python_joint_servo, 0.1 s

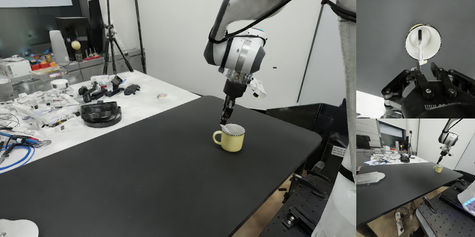R joints 10 22 -43 -127 42 139 -98, 482 -275 125, 15 13 -98, -57 82 2, 34. Camera 27 419 559, 63 -62 -47, -70 -72 0
arm.servo_j([0.169, 0.383, -0.743, -2.214, 0.735, 2.419, -1.708])
arm.gripper.move(0.034)

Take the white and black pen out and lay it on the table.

arm.servo_j([0.151, 0.438, -0.720, -2.192, 0.763, 2.448, -1.726])
